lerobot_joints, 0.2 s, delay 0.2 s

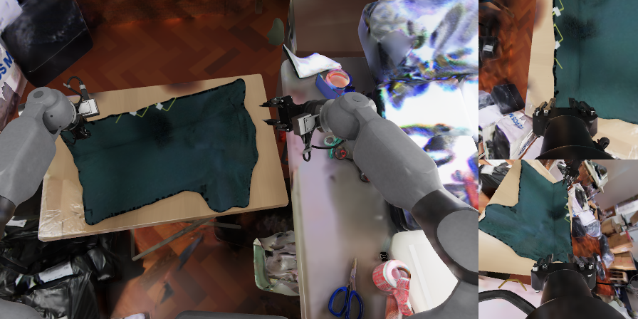R joints -132 -59 83 66 39 18 -31, 718 -53 211, 42 61 -67, 68 28 68, 39. L joints 142 44 -94 -51 -24 23 54, 696 487 99, 35 13 -93, -86 -35 -38, 33. Camera 159 -21 1074, 43 3 -90, 7 -100 0
{"right_j1.pos": -131.6, "right_j2.pos": -58.5, "right_j3.pos": 83.0, "right_j4.pos": 65.7, "right_j5.pos": 39.1, "right_j6.pos": 17.6, "right_j7.pos": -31.3, "right_grip.pos": 45, "left_j1.pos": 142.4, "left_j2.pos": 44.3, "left_j3.pos": -94.0, "left_j4.pos": -51.2, "left_j5.pos": -24.2, "left_j6.pos": 23.0, "left_j7.pos": 53.9, "left_grip.pos": 38}

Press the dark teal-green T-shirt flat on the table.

{"right_j1.pos": -131.5, "right_j2.pos": -58.4, "right_j3.pos": 83.0, "right_j4.pos": 65.7, "right_j5.pos": 39.2, "right_j6.pos": 17.6, "right_j7.pos": -31.4, "right_grip.pos": 46, "left_j1.pos": 141.4, "left_j2.pos": 45.0, "left_j3.pos": -91.5, "left_j4.pos": -51.0, "left_j5.pos": -25.9, "left_j6.pos": 22.9, "left_j7.pos": 53.3, "left_grip.pos": 38}
